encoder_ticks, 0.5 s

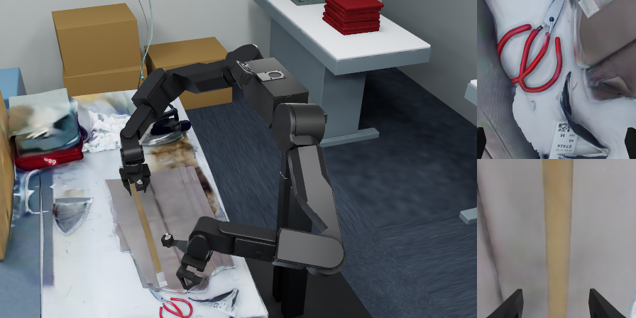R joints -62 39 89 -80 -52 42 64, 536 -205 69, 0 -1 -100, 100 -1 0, 47. L joints 12 -51 -20 108 54 -8 -84, 470 309 137, 20 -14 -97, -57 -82 0, 99. Torso joints 40. Base. Camera 694 1308 1219, -28 -78 -56, -94 34 0
1343,2488,3058,1136,1455,2525,2778,47,2182,1469,1824,3279,2658,1957,1096,99,40,0,0,2048

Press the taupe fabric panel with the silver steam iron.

1342,2492,3054,1131,1454,2526,2778,48,2182,1469,1824,3279,2658,1957,1096,99,40,0,0,2048
